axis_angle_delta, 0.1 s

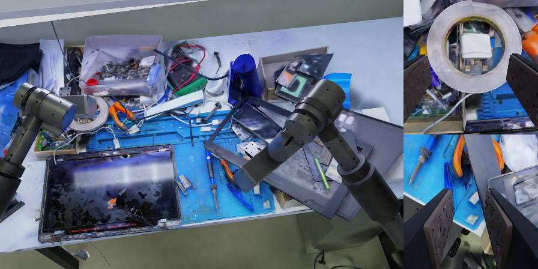R 380 -112 113, 19 8 -98, 52 -85 3, 25. L 627 311 83, 46 -5 -89, -10 -100 0, 65. Camera 39 61 912, 50 -7 -86, -14 -99 0

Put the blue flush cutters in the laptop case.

right position: -1.9 2.1 -4.8; rotation: 0.24 0.12 0.96 4.0; gripper: 2.5
left position: 0.0 0.3 -0.2; rotation: 0.35 0.60 0.72 0.5; gripper: 6.6
